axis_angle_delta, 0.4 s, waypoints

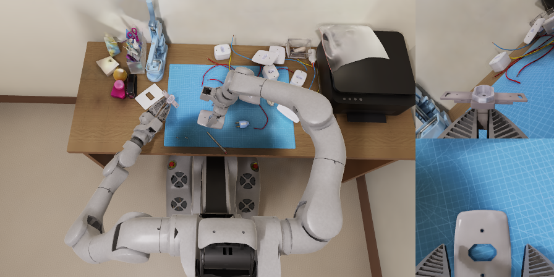R 536 22 42, 5 24 -97, 97 -25 -1, 95. L 589 222 85, 88 -45 -16, -45 -68 -57, 12. Camera -15 55 1252, 34 -1 -94, 1 -100 2

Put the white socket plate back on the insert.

right position: -0.4 0.1 -2.5; rotation: -0.05 -0.06 1.00 0.9; gripper: 9.6
left position: 0.0 0.0 0.0; rotation: 0.74 0.15 0.66 0.1; gripper: 0.0
